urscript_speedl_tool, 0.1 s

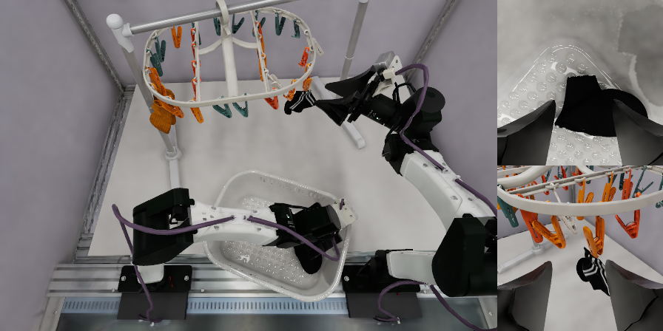R 163 509 477, -84 -16 52, 52 1 85, 53. L 144 797 219, 52 81 26, 43 1 -90, 59. Camera 856, -4 87 49, 100 4 0

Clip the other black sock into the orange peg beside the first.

speedl(in_tool([-0.023, -0.083, 0.071, -0.17, 0.03, -0.07]), a=5) # right
rq_move(105) # right
speedl(in_tool([-0.029, -0.001, 0.052, 0.03, -0.03, -0.05]), a=5) # left
rq_move(83) # left
